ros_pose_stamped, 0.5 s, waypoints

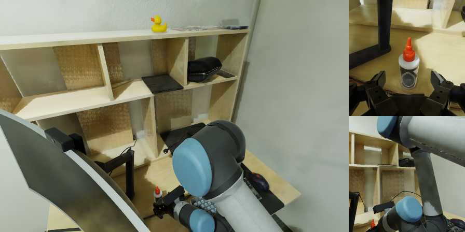R 494 268 106, 81 15 -57, 18 -98 -1, 77. Camera 76 436 857, 74 -40 -54, -48 -88 0
pose: {position: {x: 0.4936, y: 0.2683, z: 0.1057}, orientation: {x: -0.882, y: -0.080, z: -0.462, w: 0.045}}
gripper: {position: 0.0765}

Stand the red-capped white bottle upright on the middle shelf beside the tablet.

pose: {position: {x: 0.5332, y: 0.2740, z: 0.0737}, orientation: {x: -0.883, y: -0.081, z: -0.461, w: 0.045}}
gripper: {position: 0.0590}
